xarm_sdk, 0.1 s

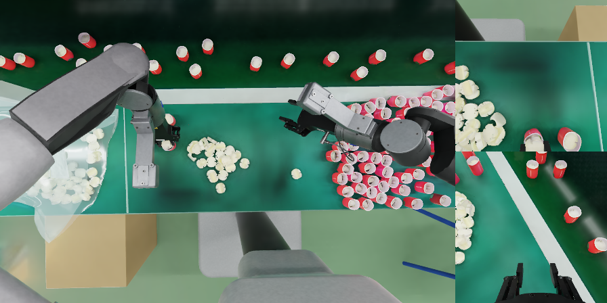R 374 -41 94, 32 56 -76, 87 -49 0, 38. L 306 264 52, -34 0 -94, -2 100 1, 25. Camera 281 117 731, 0 -1 -100, -1 -100 1
right.set_servo_cartesian([374.0, -40.9, 93.6, 179.8, -40.1, 60.5])
right.set_gripper_position(458)
left.set_servo_cartesian([305.8, 263.8, 52.4, 179.5, -19.7, -178.6])
left.set_gripper_position(302)

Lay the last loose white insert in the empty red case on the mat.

right.set_servo_cartesian([374.1, -41.0, 93.3, 179.8, -40.1, 60.5])
right.set_gripper_position(450)
left.set_servo_cartesian([306.1, 263.0, 51.3, 179.7, -15.3, -178.7])
left.set_gripper_position(171)
